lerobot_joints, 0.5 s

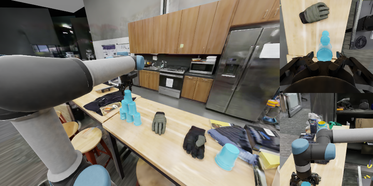R joints -172 -88 91 -92 -90 98, 481 199 286, 0 0 -100, -100 0 0, 85. Camera -33 -244 607, 76 48 -44, 51 -86 -5
{"j1.pos": -172.4, "j2.pos": -88.3, "j3.pos": 90.6, "j4.pos": -92.1, "j5.pos": -90.0, "j6.pos": 97.5, "grip.pos": 100}

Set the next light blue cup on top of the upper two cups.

{"j1.pos": -172.4, "j2.pos": -87.5, "j3.pos": 76.5, "j4.pos": -79.1, "j5.pos": -90.0, "j6.pos": 97.5, "grip.pos": 100}
